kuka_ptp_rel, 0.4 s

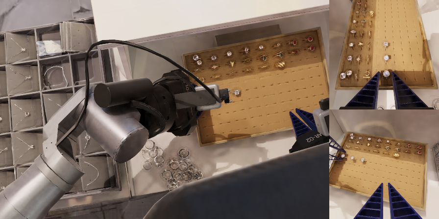R joints 49 -30 6 -140 -14 25 -85, 240 -269 103, 80 11 -58, 16 -99 4, 12. L joints -37 24 -50 -95 52 51 137, 329 -114 63, 12 -71 -70, -96 9 -26, 27. Camera 144 24 875, 22 -7 -97, -28 -96 0

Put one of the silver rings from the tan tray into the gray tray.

R: GRIP(11.2)
L: PTP_REL {A1 0.03, A2 0.06, A3 -0.04, A4 -0.13, A5 -0.09, A6 0.03, A7 -0.18}
L: GRIP(0.0)
